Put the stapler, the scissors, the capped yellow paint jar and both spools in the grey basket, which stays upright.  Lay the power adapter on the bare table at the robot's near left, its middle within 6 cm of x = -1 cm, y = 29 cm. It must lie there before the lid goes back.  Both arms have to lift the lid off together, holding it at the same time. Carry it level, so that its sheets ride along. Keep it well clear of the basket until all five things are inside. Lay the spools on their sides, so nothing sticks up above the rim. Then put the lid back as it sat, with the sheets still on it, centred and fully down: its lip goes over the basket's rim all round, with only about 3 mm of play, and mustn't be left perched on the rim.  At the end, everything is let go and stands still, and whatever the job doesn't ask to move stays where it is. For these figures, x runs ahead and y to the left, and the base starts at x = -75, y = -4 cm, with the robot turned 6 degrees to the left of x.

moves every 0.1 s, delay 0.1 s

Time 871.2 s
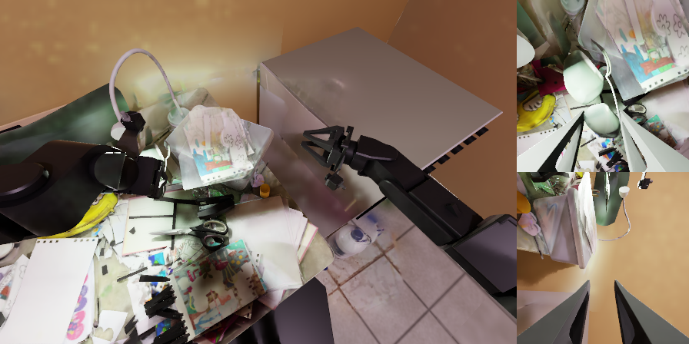C560 R529604331409505542495400502035e615589248 L443604300504592538599501488051e377542260

L462502464503500499490
L469503460503503500490
L473503456502505501490
L478504445500509501490
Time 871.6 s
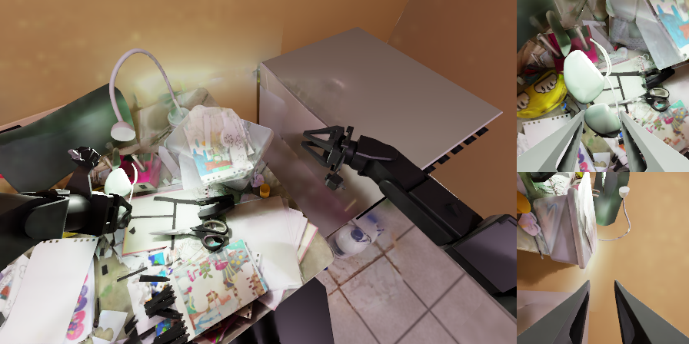C560 R529604331409505542495400502035e615589248 L427609286505591542599501487051e368530238

L480506437498512501490
L481505431497514502490
L482504432497515502490
L482504433496516502490
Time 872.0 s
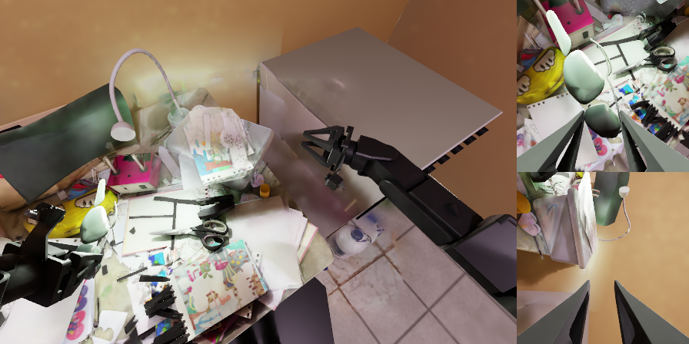C560 R529604331409505542495400502035e615589248 L420612258514590541593502465051e367511228

L478504436496517503490
L476504439496517504490
L476503440497517504490
L477503442497518502490
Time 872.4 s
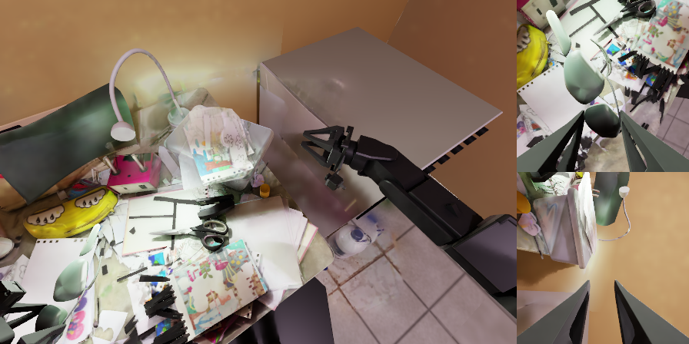C560 R529604331409505542495400502035e615589248 L412614235522591535580504440051e369504229

L475503441495519502490
L470503441496521504490
L468502440497521504490
L468503441497520503490
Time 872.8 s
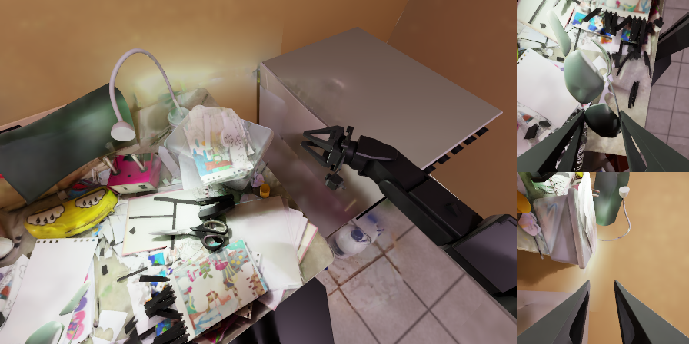C560 R529605331409505542495400502035e616589248 L403615211529593523557503418051e368506230

L471505444497519501490
L476511451497517500490
L477515455497515501490
L483521468498511500490e497540500
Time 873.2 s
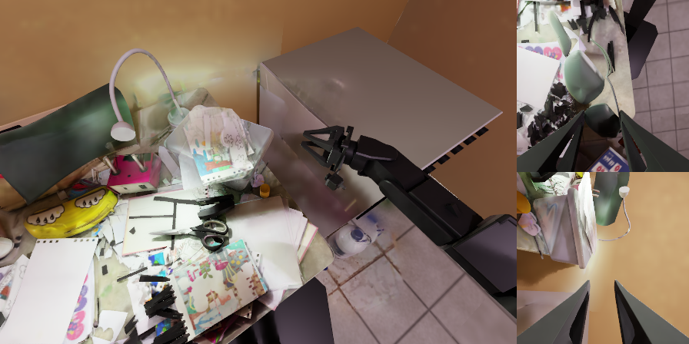C560 R529605331409505542495400502035e616589248 L392619191531594513535502406051e367516230

L490526476498509500490e499539498
L498536491500505499490
L501544503
L503540507503500499490
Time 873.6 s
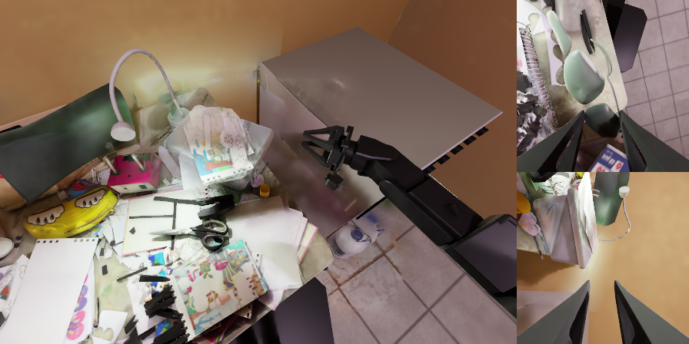C560 R529605331409505542495400502035e616589248 L389631182532594507528497404051e367530229

L503534509503500499490
L501523512503500500490
L502516514504501500490
L503508513503500499516
